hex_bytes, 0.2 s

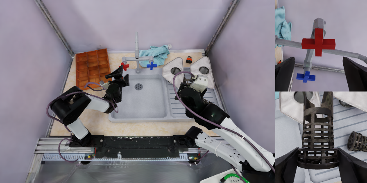R 237 627 340, 20 42 89, 96 7 -25, 68. L -109 664 513, -2 2 100, -27 -96 1, 86. Camera 855, -3 87 49, 100 3 0

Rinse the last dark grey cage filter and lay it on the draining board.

7599518A66D0774900764800800800800800800000
